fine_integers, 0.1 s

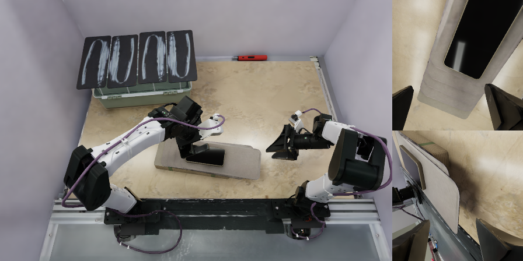R 199 -223 85, 24 81 -53, -8 -53 -84, 60. L 227 89 143, 21 -37 -90, -97 -21 -14, 93. Camera -177 51 966, 48 1 -88, -3 -100 -3
19949,-22349,8456,-21271,2231,-2081,6012,22745,8892,14338,22513,-18699,6136,9320

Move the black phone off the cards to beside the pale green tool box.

17324,-20940,9469,-19050,2642,-1281,5972,21135,5838,12638,18598,-21548,3778,9320
